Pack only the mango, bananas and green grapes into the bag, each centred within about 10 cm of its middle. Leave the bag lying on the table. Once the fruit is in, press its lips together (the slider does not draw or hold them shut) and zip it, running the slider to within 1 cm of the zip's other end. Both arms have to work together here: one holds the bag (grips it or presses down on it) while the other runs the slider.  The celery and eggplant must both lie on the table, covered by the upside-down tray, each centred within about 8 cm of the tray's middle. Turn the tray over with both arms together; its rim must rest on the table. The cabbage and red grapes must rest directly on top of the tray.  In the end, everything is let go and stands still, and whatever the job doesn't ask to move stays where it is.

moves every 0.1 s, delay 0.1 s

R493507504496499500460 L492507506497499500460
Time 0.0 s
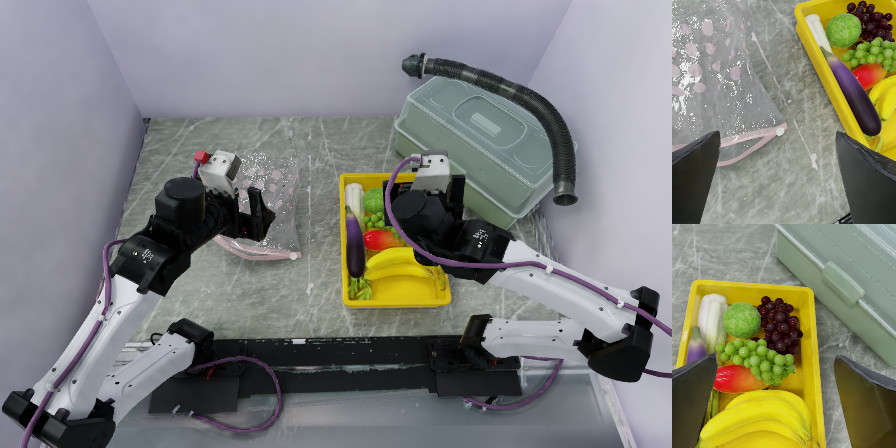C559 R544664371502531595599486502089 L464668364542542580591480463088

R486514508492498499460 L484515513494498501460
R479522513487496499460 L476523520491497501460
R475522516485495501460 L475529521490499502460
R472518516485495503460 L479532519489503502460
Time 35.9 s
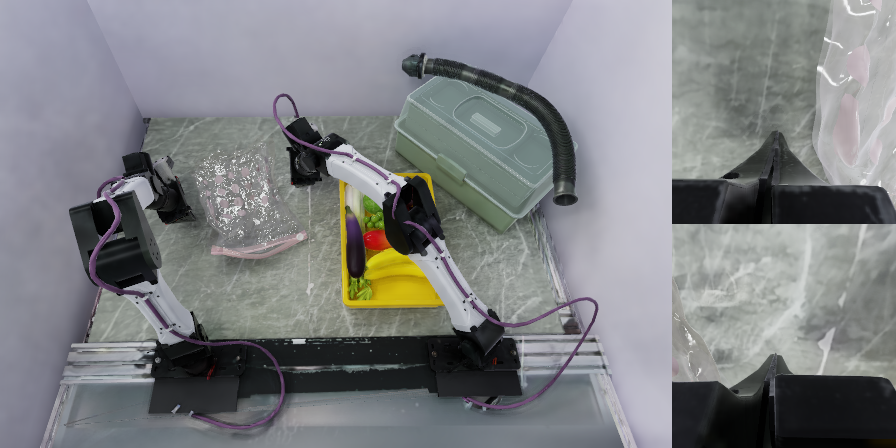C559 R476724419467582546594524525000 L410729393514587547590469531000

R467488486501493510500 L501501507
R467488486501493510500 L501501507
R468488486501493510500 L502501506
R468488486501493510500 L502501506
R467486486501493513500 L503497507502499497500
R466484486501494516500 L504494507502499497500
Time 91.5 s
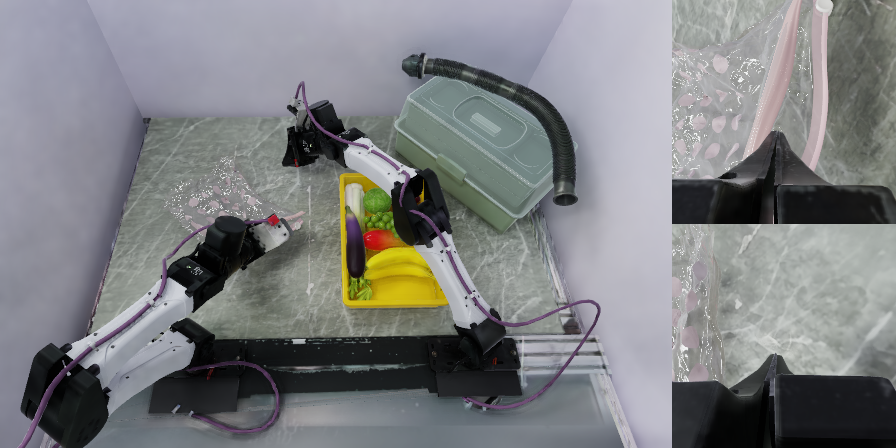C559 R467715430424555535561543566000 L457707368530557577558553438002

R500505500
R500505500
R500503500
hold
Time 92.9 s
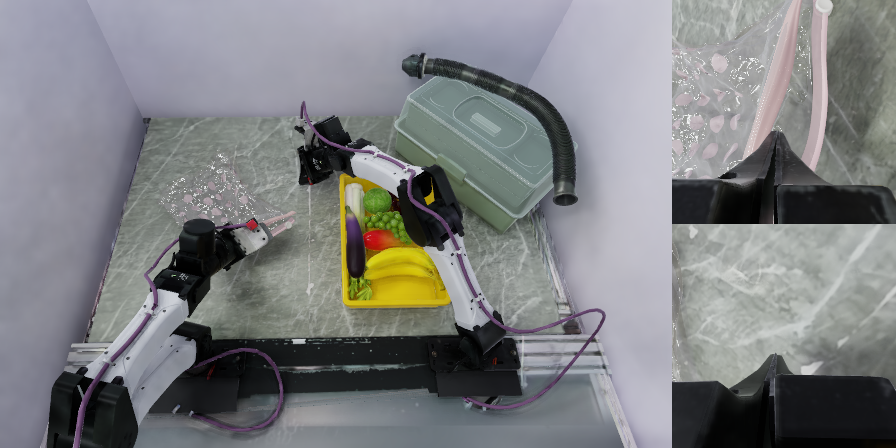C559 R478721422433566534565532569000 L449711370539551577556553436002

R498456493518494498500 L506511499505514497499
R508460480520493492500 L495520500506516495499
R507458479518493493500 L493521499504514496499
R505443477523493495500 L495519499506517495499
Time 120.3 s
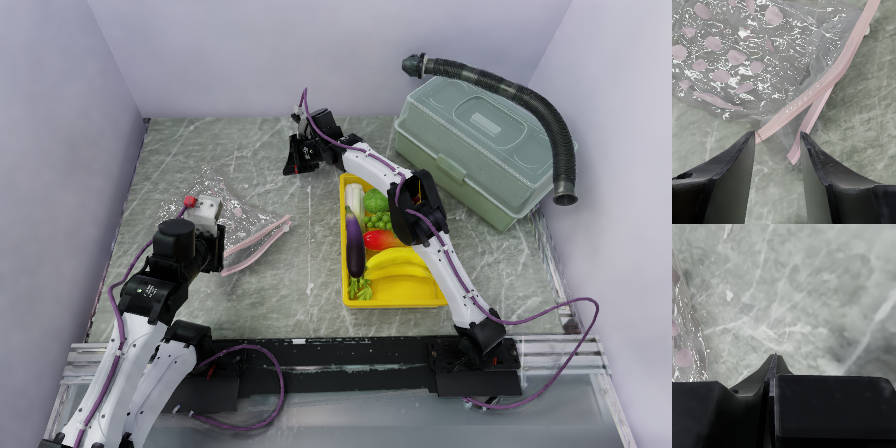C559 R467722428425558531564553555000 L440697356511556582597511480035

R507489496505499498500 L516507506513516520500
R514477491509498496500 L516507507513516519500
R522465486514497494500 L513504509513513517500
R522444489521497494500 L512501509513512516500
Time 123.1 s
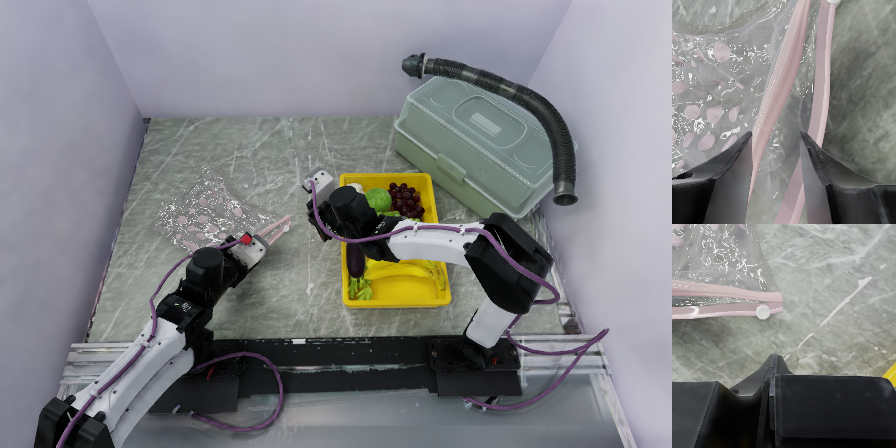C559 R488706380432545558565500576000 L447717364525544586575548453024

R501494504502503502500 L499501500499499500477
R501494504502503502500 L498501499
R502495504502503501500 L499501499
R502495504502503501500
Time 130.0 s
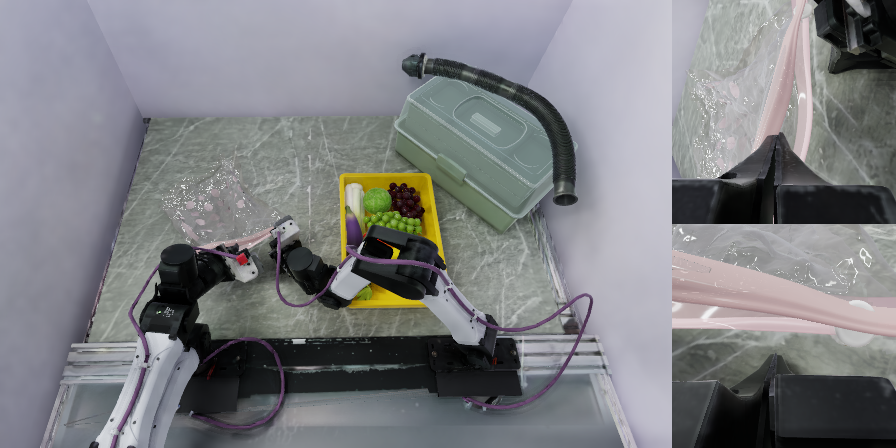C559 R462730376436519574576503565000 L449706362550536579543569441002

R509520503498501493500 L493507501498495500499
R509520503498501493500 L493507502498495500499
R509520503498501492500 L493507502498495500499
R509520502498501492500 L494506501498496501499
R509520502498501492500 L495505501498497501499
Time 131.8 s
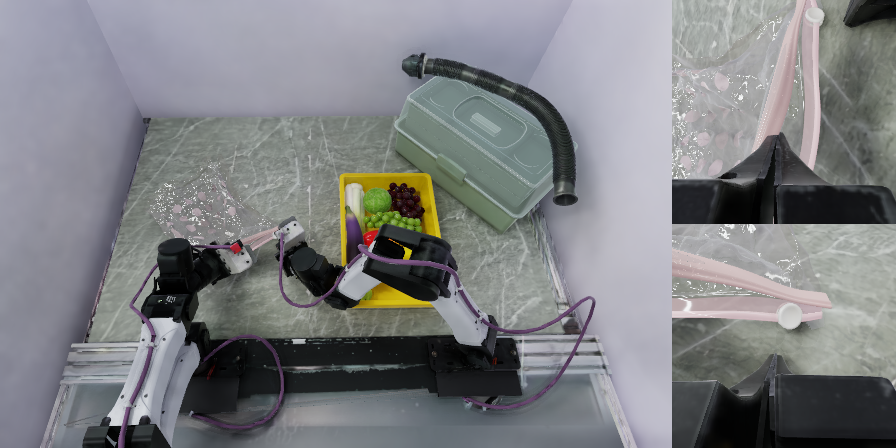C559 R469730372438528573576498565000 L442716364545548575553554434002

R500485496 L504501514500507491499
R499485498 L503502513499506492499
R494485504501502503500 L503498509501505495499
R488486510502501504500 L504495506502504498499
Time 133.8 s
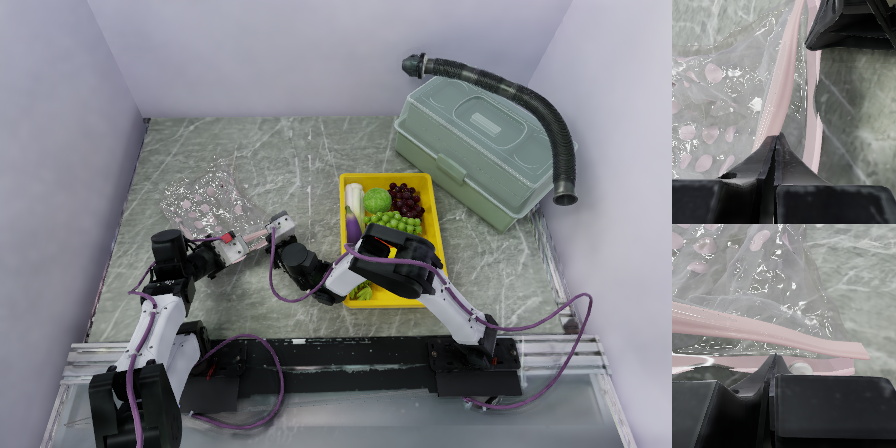C559 R460729379437518576577502563000 L442717367551545573554549432002

R502525503498499493500 L506485494505501504499
R503525503498499493500 L507485494505501503499
R503525503498499493500 L505489496503501502499
R502525503498499493500 L505489496502501502499
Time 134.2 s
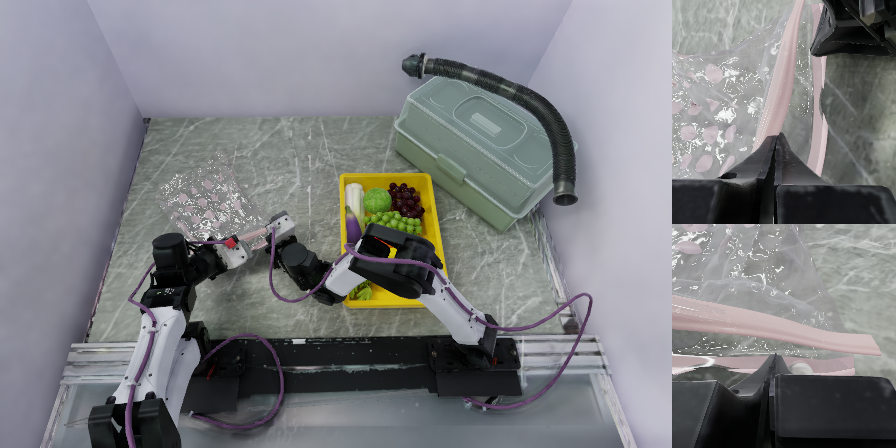C559 R460729379437518576577502563000 L444713365549542576552556435002

R502525503498499493500 L505489497502501501499
R503525503498499493500 L505488497503501502499
R504525503498499493500 L505486497503501502499
R505525502497499493500 L505485497503501502499
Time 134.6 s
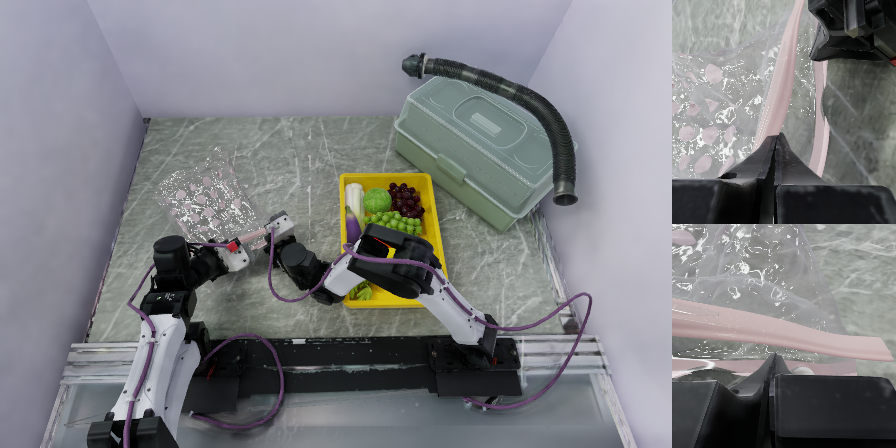C559 R459729379437517576577502563000 L444711365549541577550559437002

R505524502497499493500 L505484497503500502499
R506524502497499493500 L505485498503500502499
R506524502497499493500 L504486499
R506525503497500493500 L503488500
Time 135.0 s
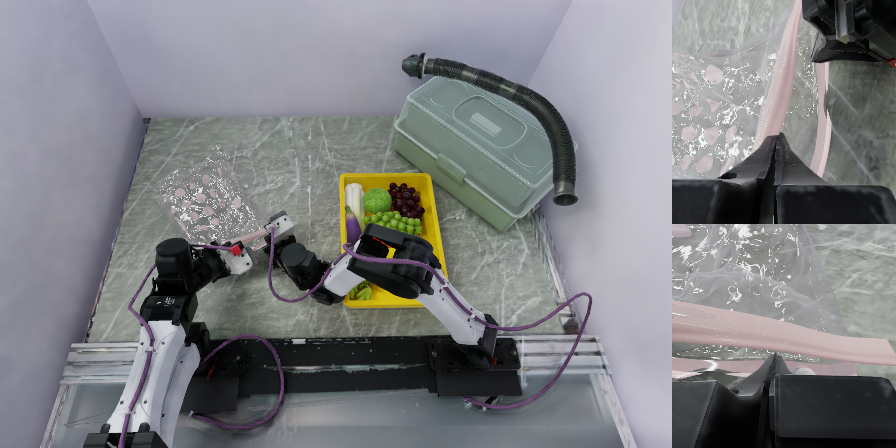C559 R459729379437517576577503564000 L445710364547541578548562438002

R506524503497500493500 L503489500
R507524503497500493500 L503489500
R506524503497500493500 L503489500
R506525502497500493500 L503489501
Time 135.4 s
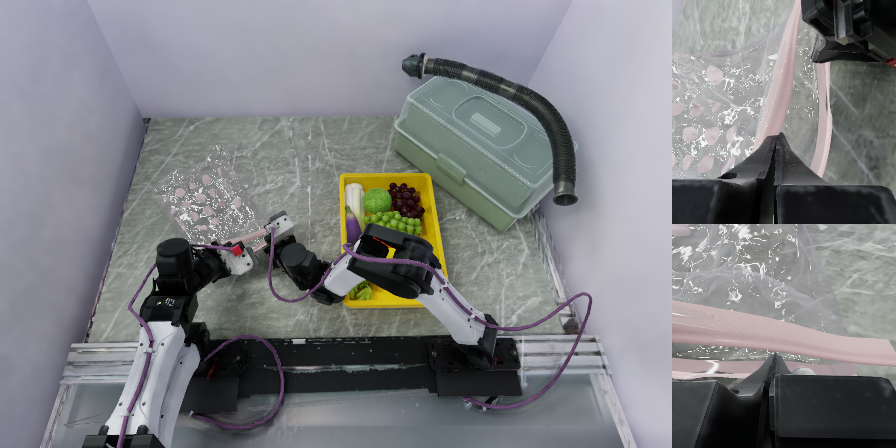C559 R459729379437517576577503564000 L445710364547542578548562438002

R506525502497500492500 L502490501
R507525503497499492500 L501492502
R506525502497499492500 L501492503502500498499
R506525502497499492500 L500492504503500498499
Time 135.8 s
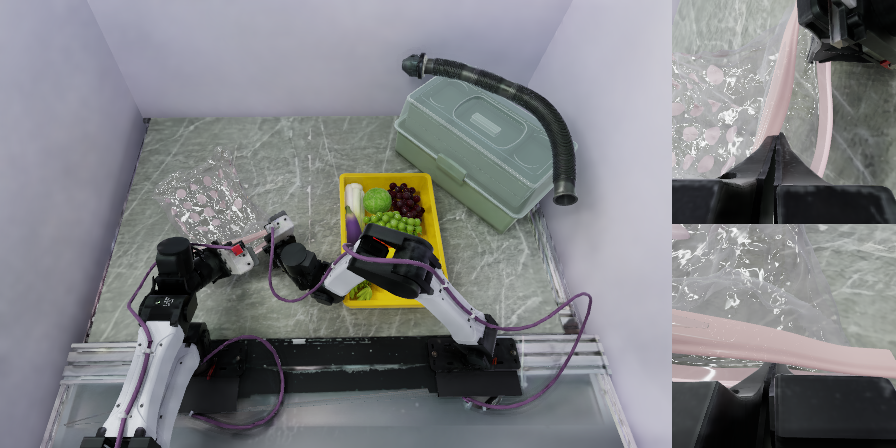C559 R459729379437517576577503564000 L445709363547543577548561437002

R507525503497500492500 L500492504503500498499
R507525503497500492500 L501492504503500499499
R507525503497500493500 L501493504503501499499
R507525503497500492500 L501493503503501499499
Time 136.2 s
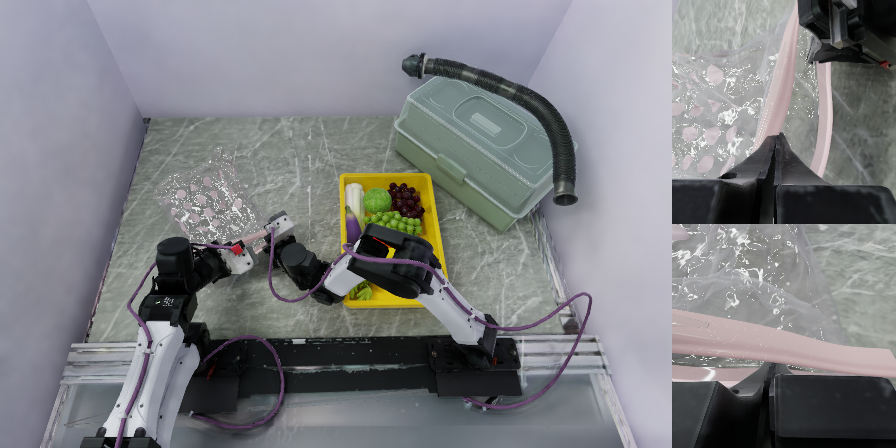C559 R459729379437517576577503564000 L445709363547543577548560437002

R507525503497500492500 L500493504503500499499
R507525503497500492500 L502493503503501499499
R507525502497500492500 L502493503503501499499
R507525502497500492500 L501494503503501500499
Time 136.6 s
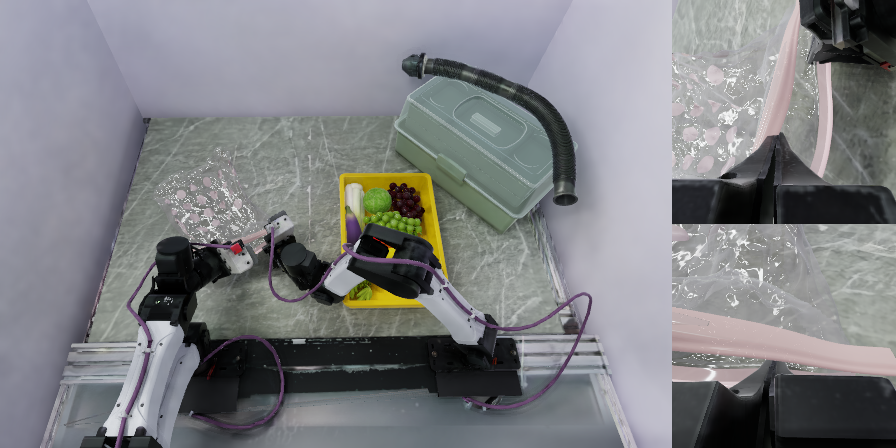C559 R459729379437517576577503564000 L445709363548543577549560437002

R506525502497499492500 L501494503503501500499
R506525502497499492500 L501495502503501500499
R507525502497499492500 L501495502
R507525502497500492500 L501496501
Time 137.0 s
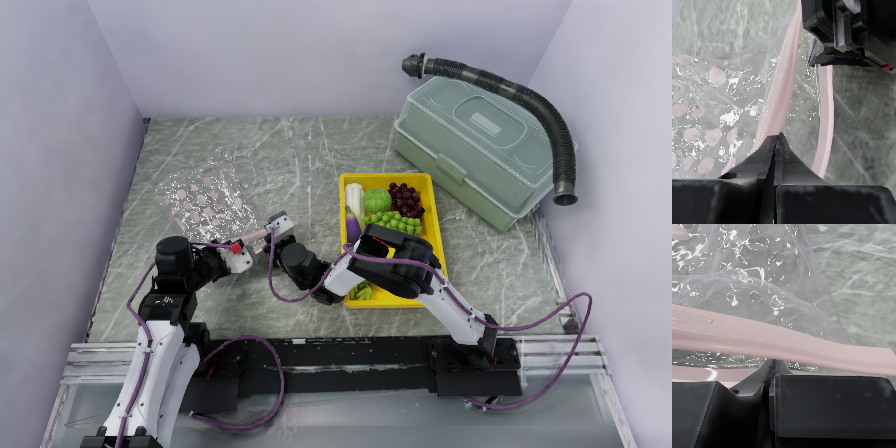C559 R459729379437517576577503564000 L446708363548542577549560437002

R507526502497500492500 L501496501
R507525503497500492500 L500496502
R507525502497500492500 L499498502
R507525502497500492500 L499499501
R507525502497500492500 L499498501
R506526502497499492500
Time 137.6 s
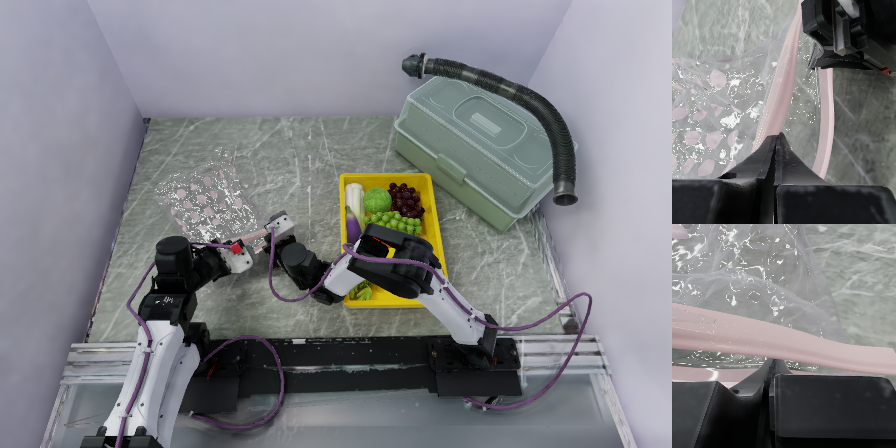C559 R459729379437517576577503564000 L446708363549541577548561437002

R506526502497499492500
R507518501497499492500
R509510500497500492500
R511503499497500492500
R513495497497500492500
R522488492495498491500 L499501500503499503499
R528481487494497492500 L498504500506498506499
R533474483493497493500 L499507502505496507499
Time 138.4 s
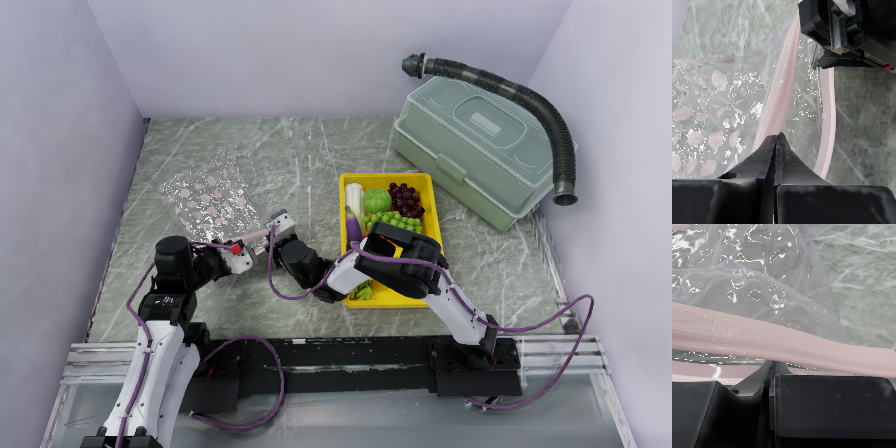C559 R464727378438524575577499564000 L448706363553538576547562437002

R533469483493496494500 L499512504503494507499
R532467490493495495500 L496518507499491506499
R532464497492495496500 L493523509496488506499
R525466502493495498500 L489526507494487505499
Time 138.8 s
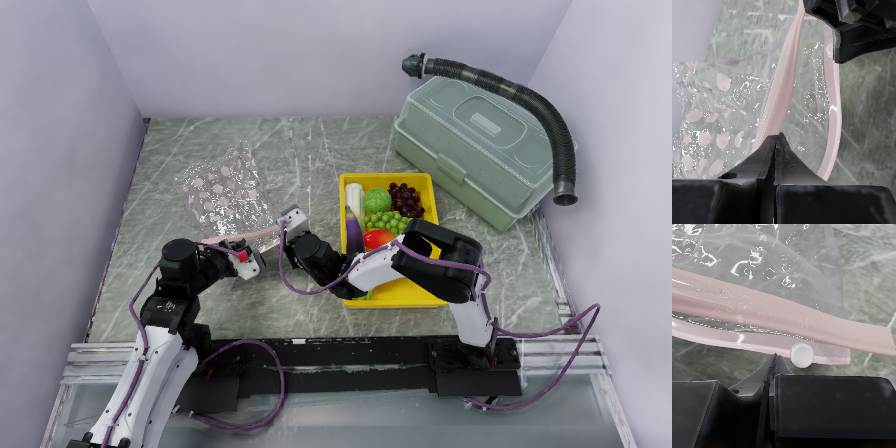C559 R475720374439535571574496567000 L454701364557531577542569441002

R523463507494495499500 L486529505493488505499
R521461510494493499500 L482531502492488505499
R523458513494492498500 L482533500491489505499
R517461512496493500500 L482535499490489505499
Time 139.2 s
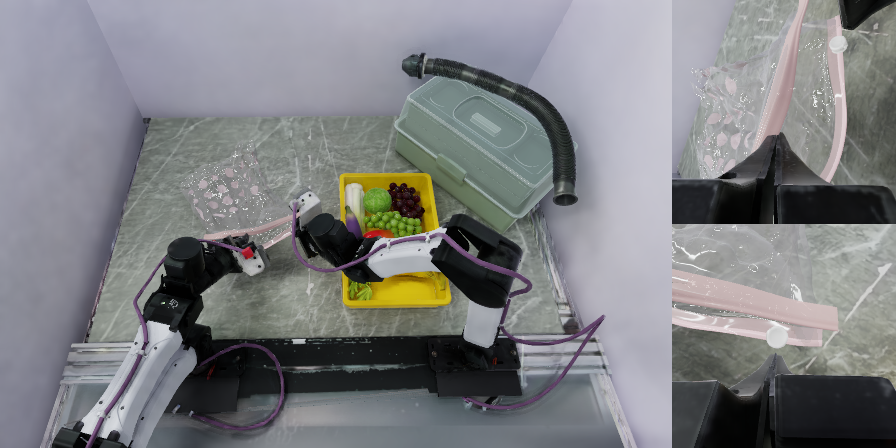C559 R483714377439544566573497568000 L455699366556528578543570443002

R510456517497493501500 L483536498489490505535
R505452523498492501500 L484534497489491505535
R507448530497492501500 L487524497492493504529
R505451527500493502500 L490514498495495503500
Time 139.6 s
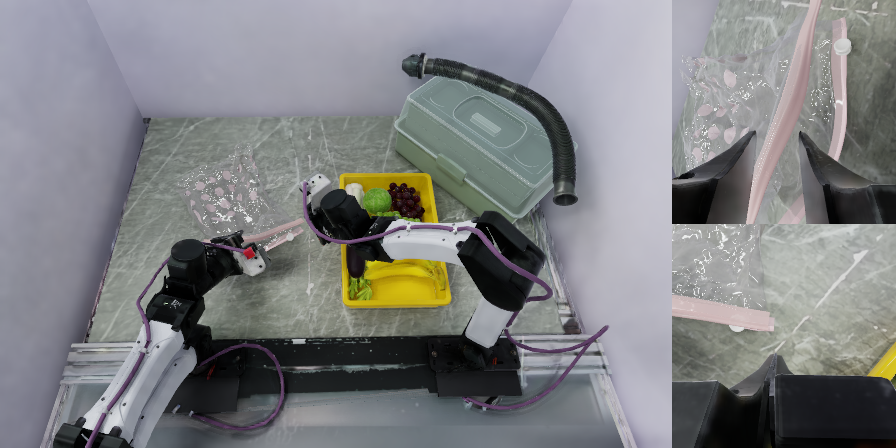C559 R490709383441555559570499571000 L452706365550535579545568442036

R500457530500494502500 L494501494496496502500
R493465533499493501500 L496488490496497501500
R489467542498493500500 L499478487496498499500
R490475538500495501500 L501474491
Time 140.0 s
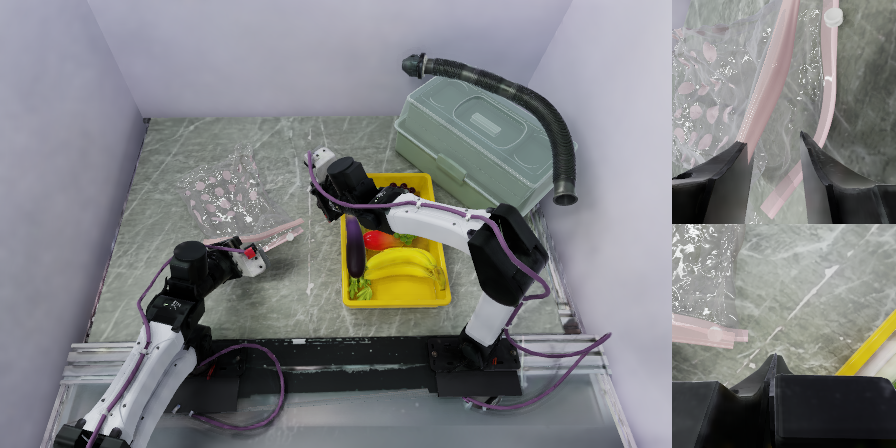C559 R491700393441558555568501573000 L450708363545542579546565439036

R488489535495498505500 L500469490498499497500
R480495531492500511500 L498472488495497497500
R475490530493501514500 L498473488495498497500
R470489534493504517500 L495474492496494494500
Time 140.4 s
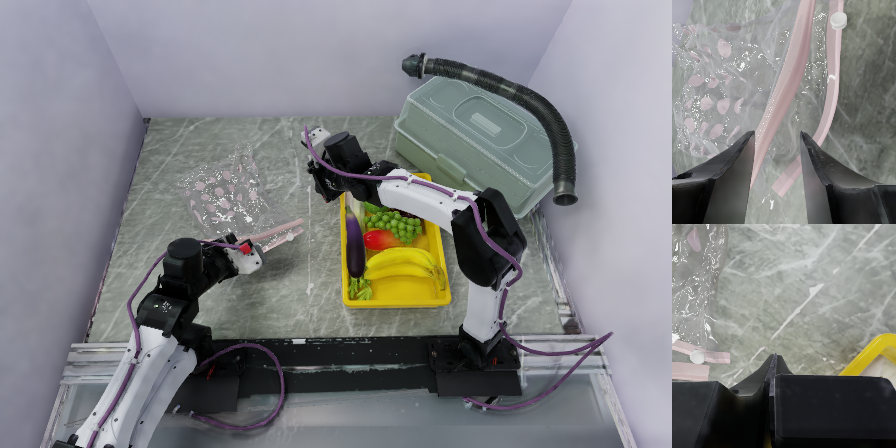C559 R490703401442563551569505572000 L449702361544542579549562439036

R469488536492505519500 L492482495495491492500
R465484537493505520500 L491487496495489491500
R463489539492506521500 L487483499495486490500
R464494537491506520500 L485480502496484488500
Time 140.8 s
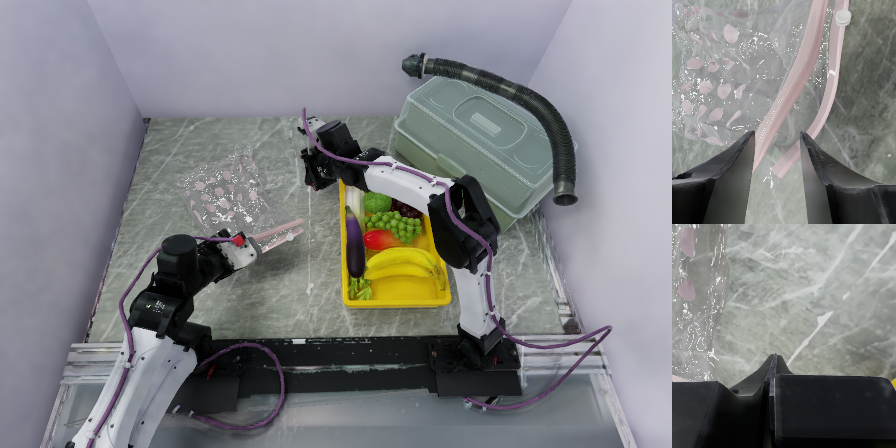C559 R482708411438564547572522566000 L446700359539546580559554440036

R468490531493505518500 L487480503498486489500
R469495528493504517500 L485481503497485488500
R470499525493503515500 L485482502495484488500
R467503527493502515500 L482479503495482486500
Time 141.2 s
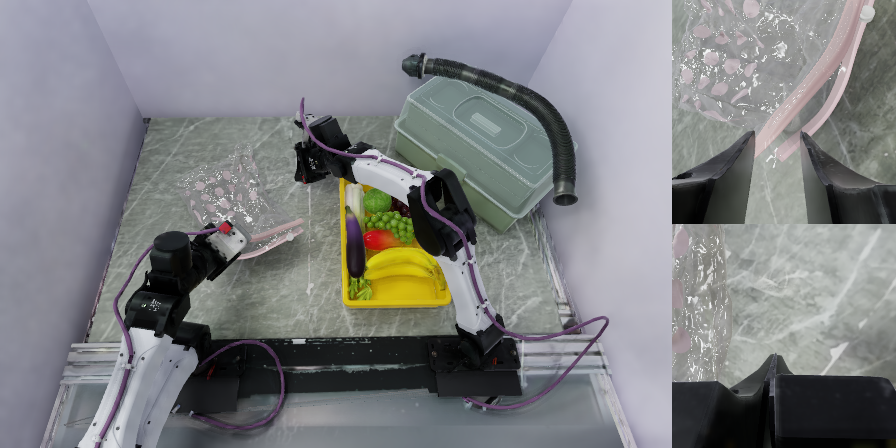C559 R475714418435563543573536558000 L441697359529547584574545449036

R467510527492502514500 L481478504495480485500
R471512523492501513500 L481480504494480485500
R474510521492501512500 L481481503494480485500
R480496516496501511500 L481481503494480485500
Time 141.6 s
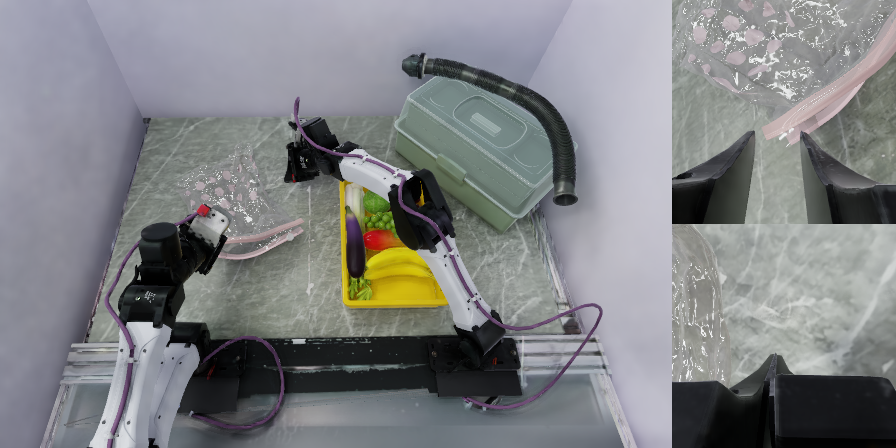C559 R467726423433564537573546551000 L434694360517550585588530465036

R486484513500501510500 L481483503495480485500
R490475510503500508500 L482485504495480485500
R490471511505500508500 L483486504495480485500
R491471512506499508500 L482488506494480485464
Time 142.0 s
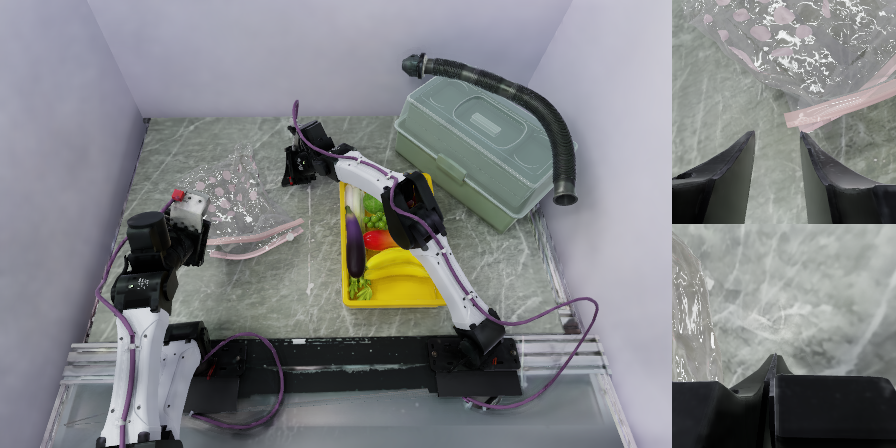C559 R466729423433566535573549548000 L427693360505556583597515484036

R491472512506499508500 L480489507494480485464
R492474511506499508500 L479493508495480485477
R493478510505500506500 L479496509495480486500
R495485507504500505500 L480499511495481486500
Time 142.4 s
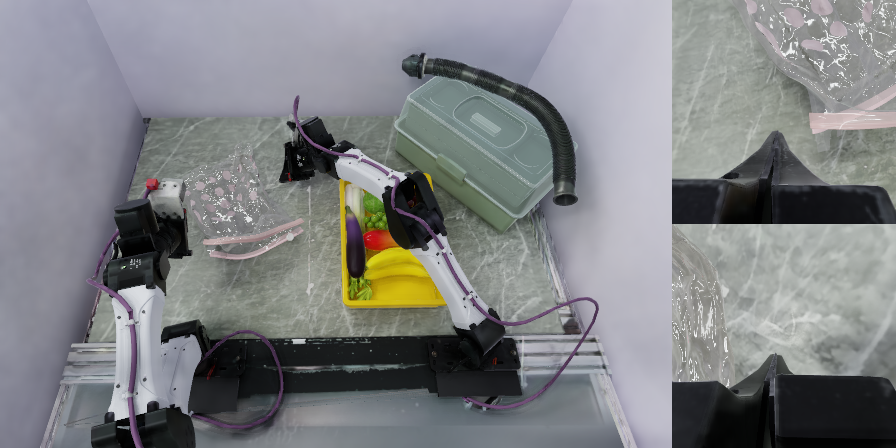C559 R465725425430562536570552549000 L420695361495564577600500506000

R497489504503500503500 L480500513495481486500
R498494501 L478502515496480486500
R500497500 L478503516496480487500
R501498499 L478501517497480488500
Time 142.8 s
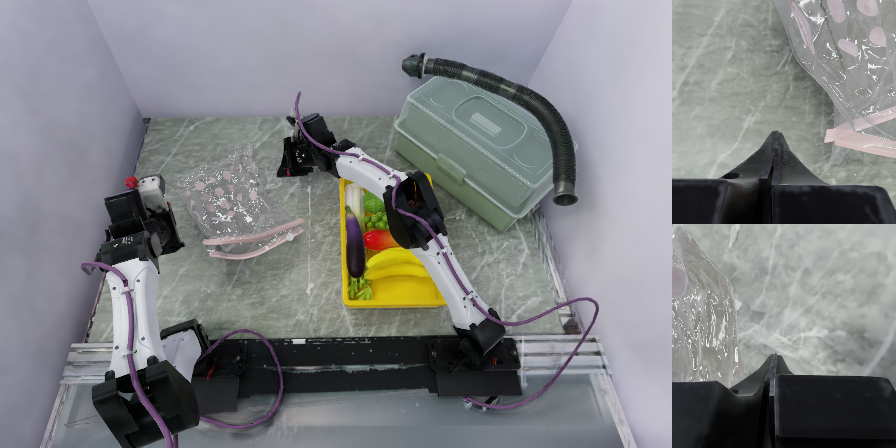C559 R463722426428558537568553551000 L414702363491575566595487528000

R501499498 L476498521499480489500
R501499498 L475498522499480489500
R502499499 L474500522499479489500
R501499499 L477503520499481490500
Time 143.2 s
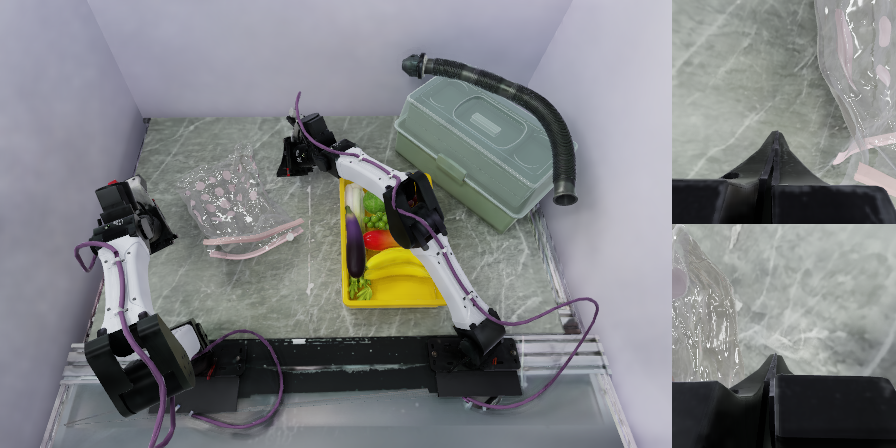C559 R463722426428558537568553551000 L407707365488582556585479549000

R501499498 L480505519500484492500
R501499499 L483504517502488494500
R501500498 L487498515504492497500
R501500498 L490496514505495499500
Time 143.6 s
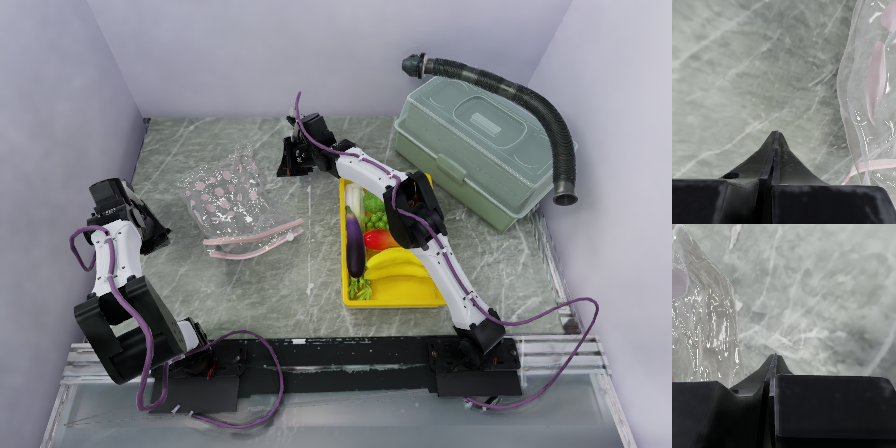C559 R463722426428558537568553551000 L403713367488586549574475563000

R501499498 L492496513505497501500
R501500499 L493499512505498501500
R501500499 L494502510504499501500
R501501499 L495504508503499500500
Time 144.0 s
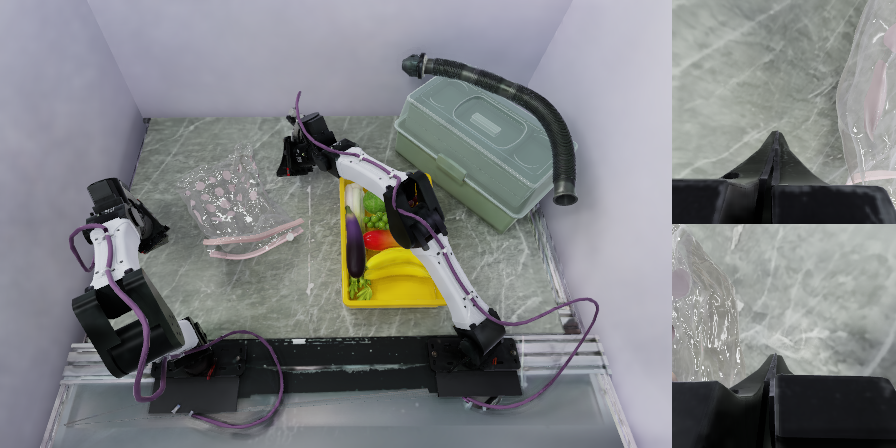C559 R463721426428558537568553551000 L402713368487586550572473564000

R501502499 L496506506
R501502499 L496506505
L497504505
L497501505
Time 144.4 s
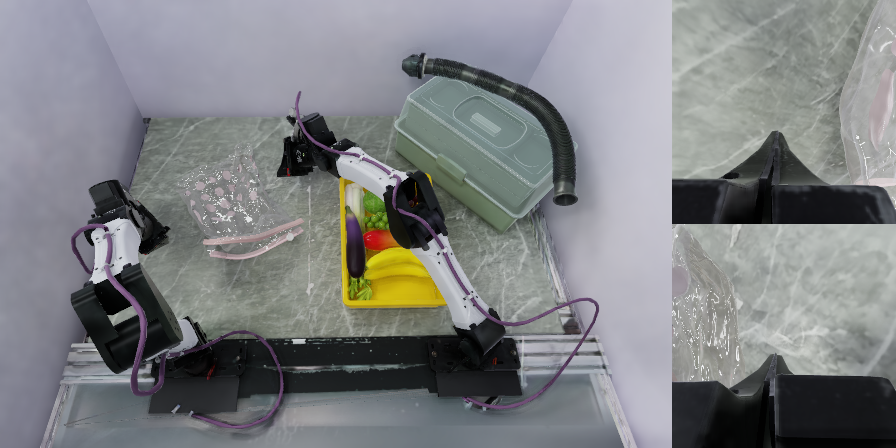C559 R464722426428559537568553550000 L401716369487586550571473565000

L498498505
L498498505
L498498504
L498498504
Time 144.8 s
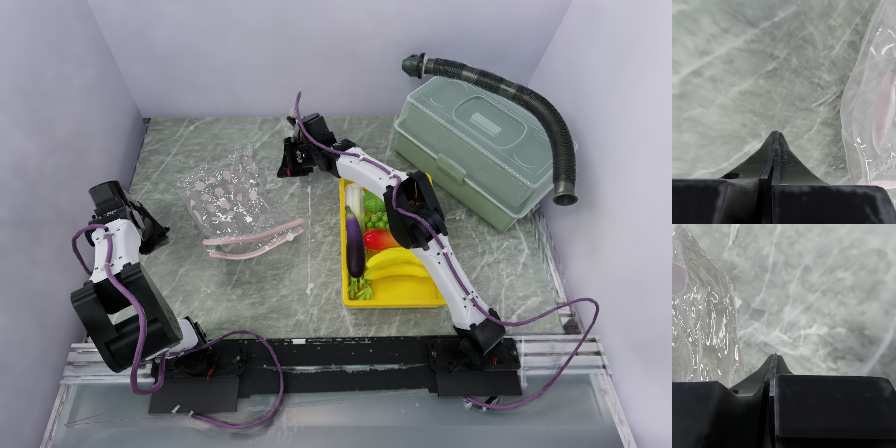C559 R464722426428559537569553550000 L401716369486585550571473565000

L499498503
L499499502
hold
hold
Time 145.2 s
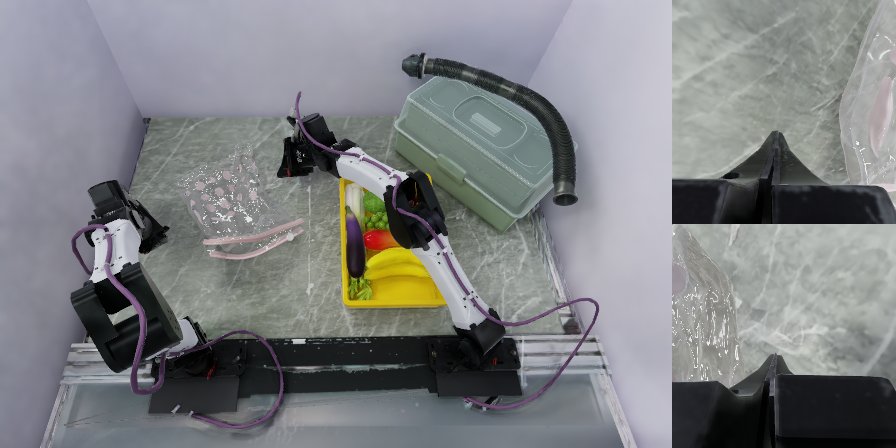C559 R464722426428559537569553550000 L400716370485585551571473565000

hold
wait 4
R505504494500503499500 L507510508500504499500
R511509488499507499500 L513520515500507499500
R512512485499509499500 L517527520499510500500
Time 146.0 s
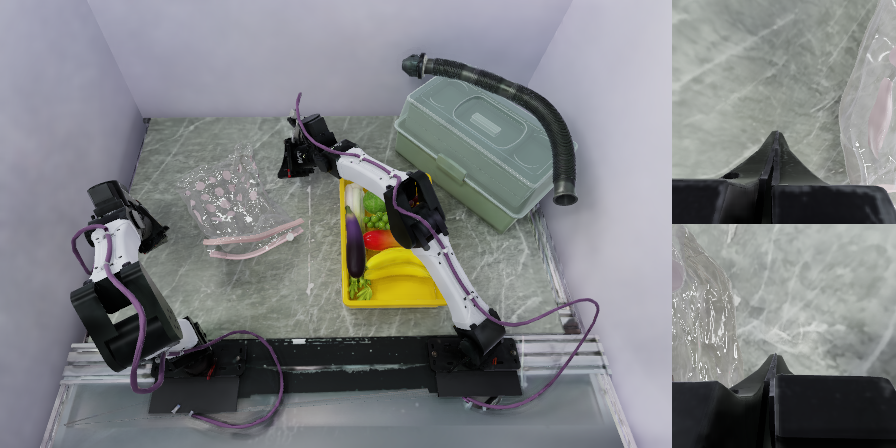C559 R465724424429560537570552549000 L400717371486585551571472565000

R506508489501509501500 L520527523500511500500
R493504494504506503500 L516518522503508501500
R485506494504503503500 L513513520504504502500
R480505494504501503500 L511506517504501502500
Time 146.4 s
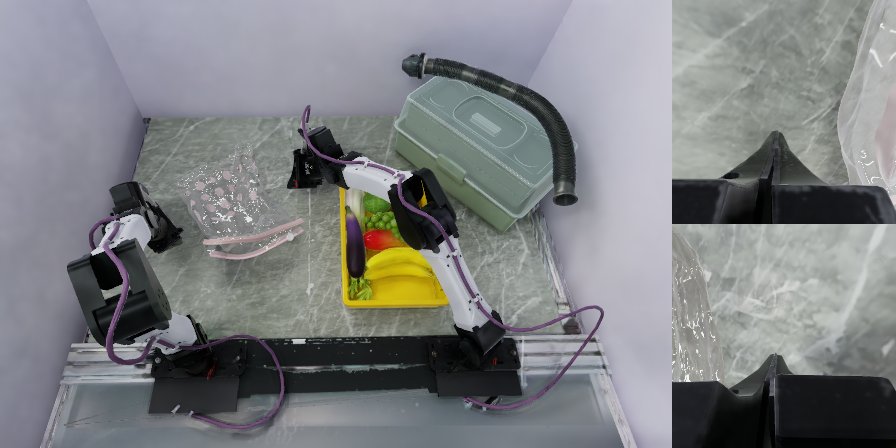C559 R470728420434563541575552542000 L406727375493586550576473559000

R479504494503500502500 L511501515503499502500
R482504496 L508498512503497501500
R484505497501498501500 L506497508502495501500
R484504500501496501500 L504496504501492501500
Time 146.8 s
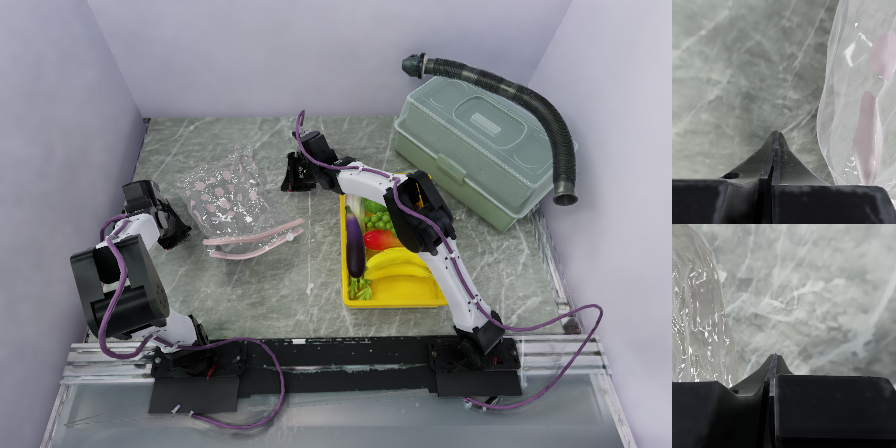C559 R466727418433561542574552543000 L410728379494585553578471555000

R483502502501495501500 L504495501500491501500
R481501503500493501500 L504492499500490501500
R481508501499491499500 L505489498501489501500
R482518497497489497500 L506486498501489501500
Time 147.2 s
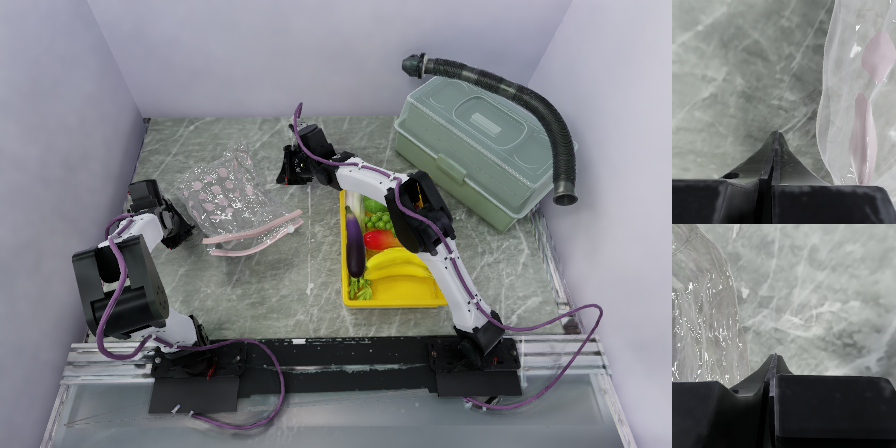C559 R463719421430556544571553546000 L411728379490585551575473560000

R484526493495488496500 L508485497501488501500
R485528490494488495500 L507486497501489501500
R486526490495488496500 L506487497500489500500
R487523490495488496500 L504488497501490500500
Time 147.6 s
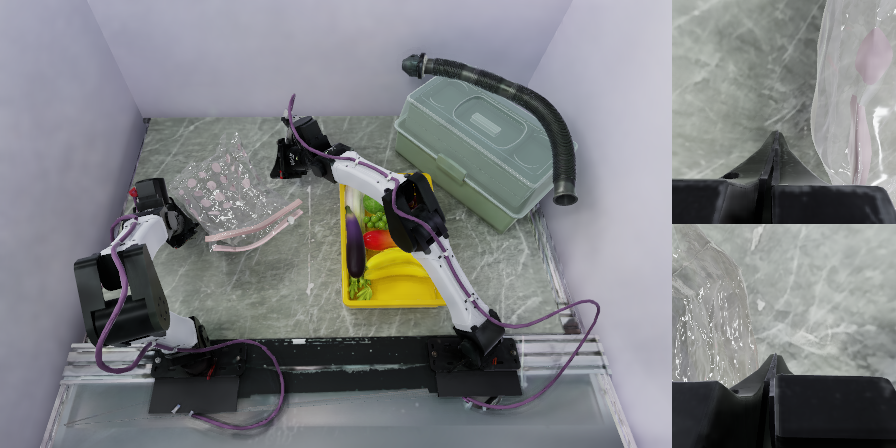C559 R459718422428557540569552550000 L414725379487585551572472564000

R488523490496489497500 L502489497500490501500
R490525490496491497500 L501489498501492501500
R493528490496493497500 L500490499501494501500
R494529490496494497500 L499491500501495501500
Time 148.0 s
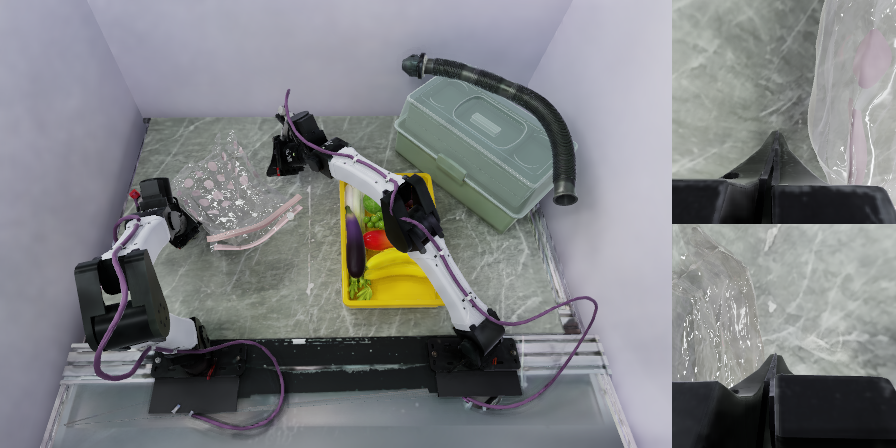C559 R458717422426557536567552553000 L415725378485585550568472568000

R494528492496494497500 L499491500501496501500
R494527493497495497500 L499491501501496502500
R494527493497495498500 L499491501502496502500
R495526493497496497500 L499491502502497502500
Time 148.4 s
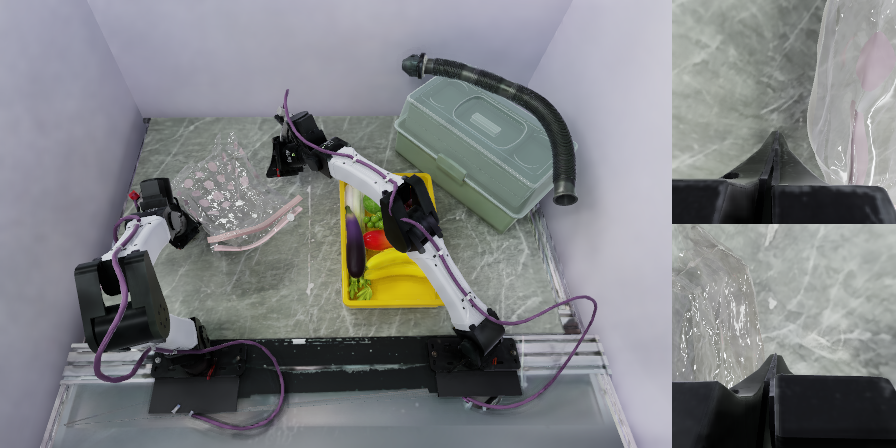C559 R457718422426558534566552554000 L415724377485586549567473569000

R496521493497497498500 L498492503502498501500
R496511495 L498496502
R497499497 L499498502
R497493500 L499498503
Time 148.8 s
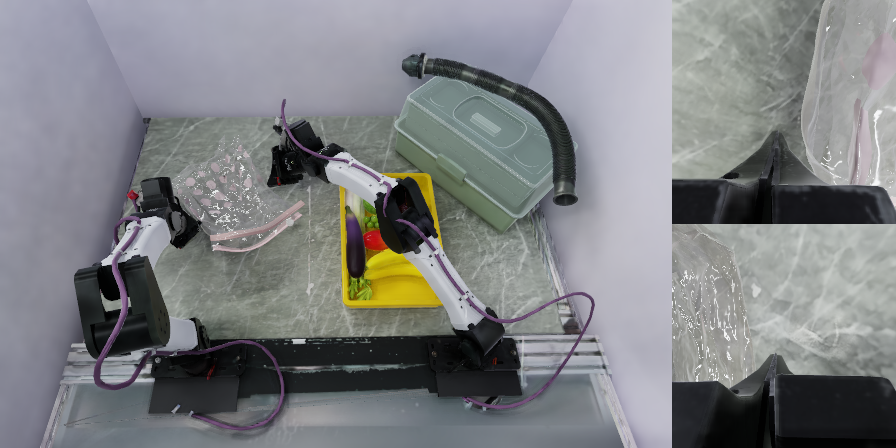C559 R457726419427561530566553554000 L415723377482585550566473570000

R498493501 L499498503
R499493502 L500499502
R499494502
R500494502
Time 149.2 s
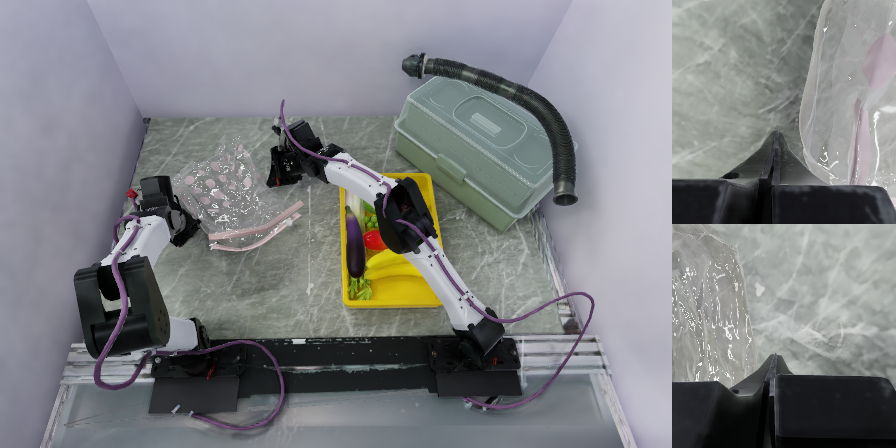C559 R456725419427561529566553554000 L414722378482584550566472570000

R500494502
R500494502
R500494502
R500494502
R500494502
R500494502
R500495502
R500495502
R500495502
R500495501
R500496501
R508490510 L491492496
R515485519 L482483493
R527474518503498498500 L478467494500501501500
R539472513506495494500 L478454496501503502500
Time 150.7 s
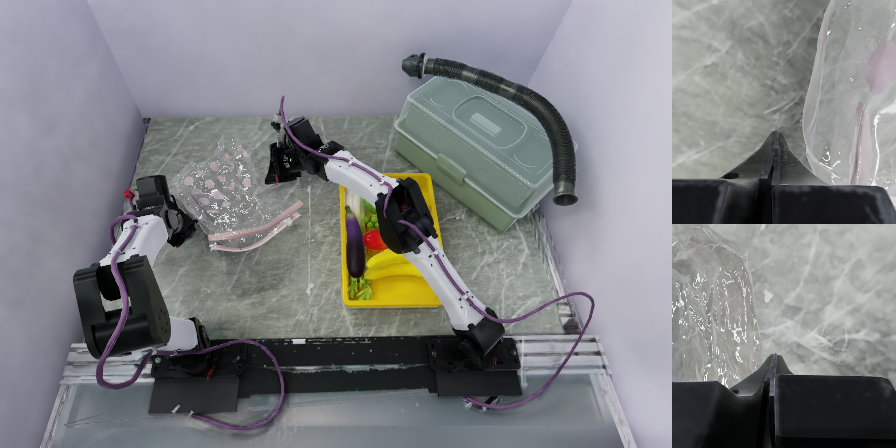C559 R456717422424557532563553557000 L410720377481585549564473572000

R555478497507491486500 L487439504502507503500
R561472482510488482500 L493432508502509503500
R561465470513484481500 L495435517500510504540
R562463467515483481500 L494441523499510504540
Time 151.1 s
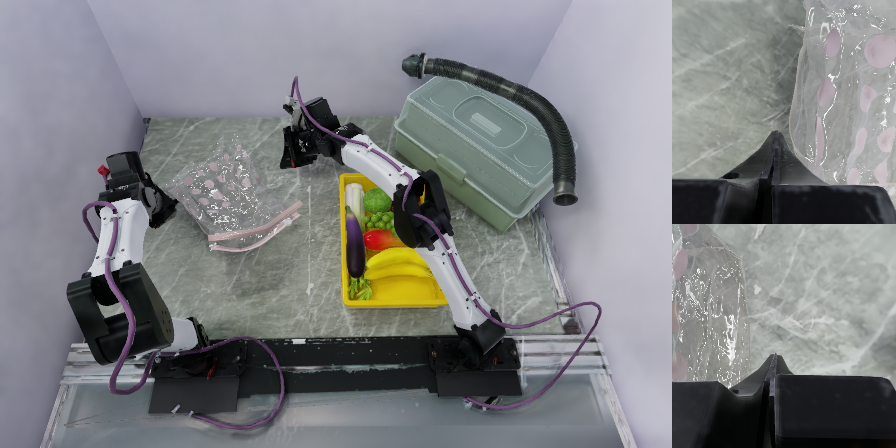C559 R469708423427560533564542564000 L405701382479581555568471567003

R557478468512484483540 L493468528496509502533
R554497470507486484540 L493490530494507501500
R553515473502489485540 L493503531494506500500
R542527480498492487540 L496504522495505500500
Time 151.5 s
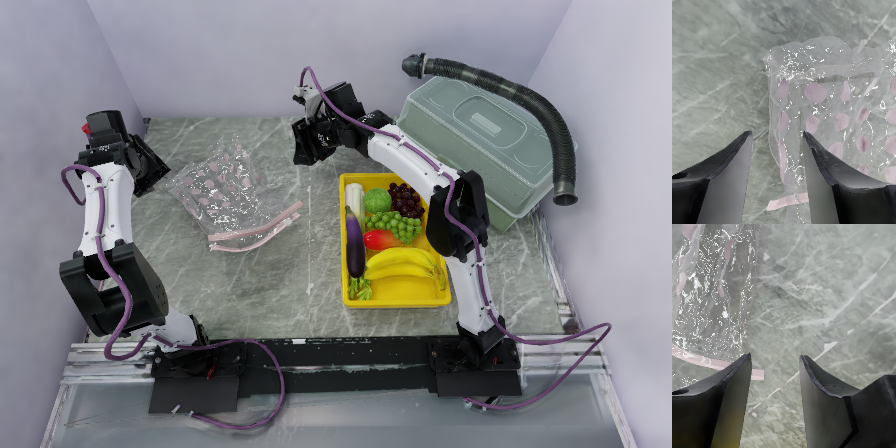C559 R484690413429561534556522580041 L400689395480580557573473563040

R540529476496493488540 L496500526498505501500
R539525473495492490534 L496496530500505502500
R544523466495491490511 L494496539501506502500
R538517473496493492505 L495499531500505501500
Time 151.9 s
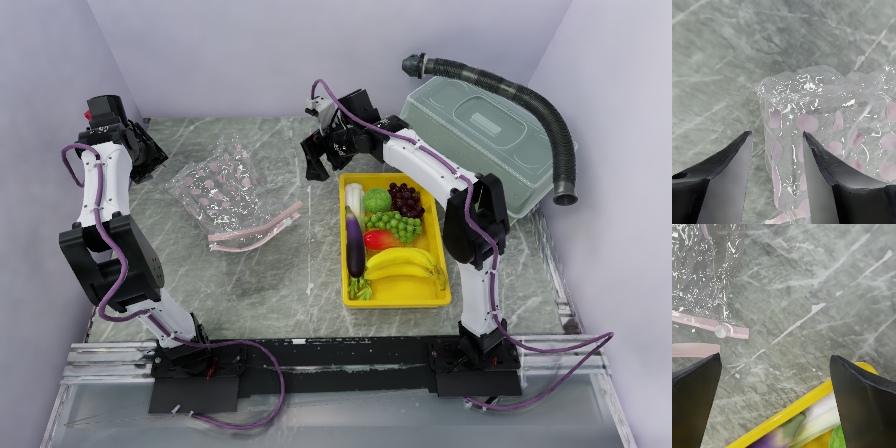C559 R494693407432567530553517583087 L397689405480580557575475562040

R538516473496493493500 L495502531500505501500
R538520470495492493500 L495502531500505502500
R543526464494491491500 L493501539501506502500
R537526470493493492500 L496502531501505502500
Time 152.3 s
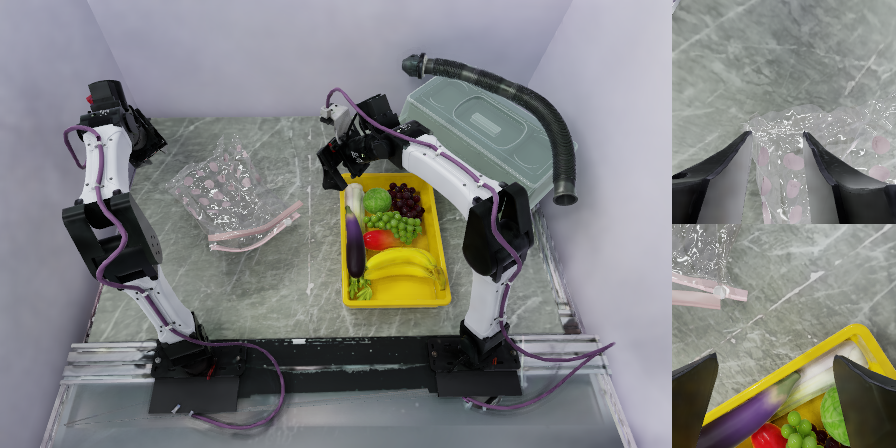C559 R504692400433569528549513586087 L393690417480579558576475560040

R537523470494492492500 L498515525500504502500
R537522468494492492500 L500524519501504502500
R543526462493491491500 L499530524503504503500
R537525467492493492500 L499526522503503503500
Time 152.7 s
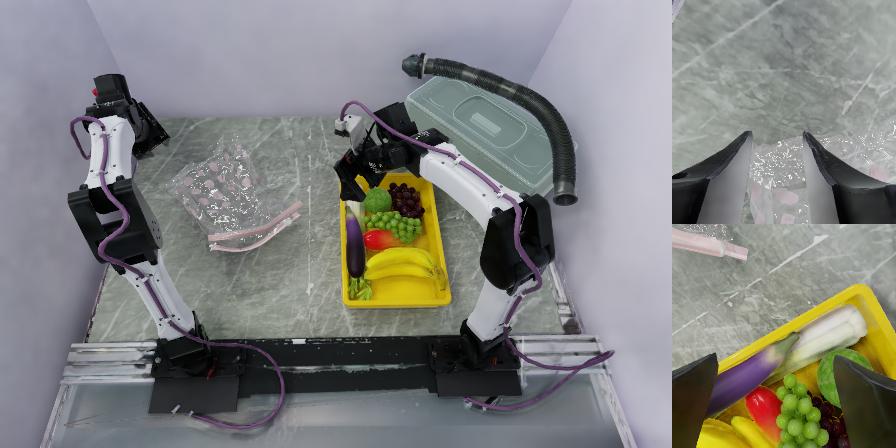C559 R513692395434571526545510589087 L392695423481579558578476558040

R537523467492492493500 L500534518502502503500
R537524465492492493500 L500538516503502504500
R543528460491491491500 L500543515504502504500
R536526464491492492500 L499536513503501504500
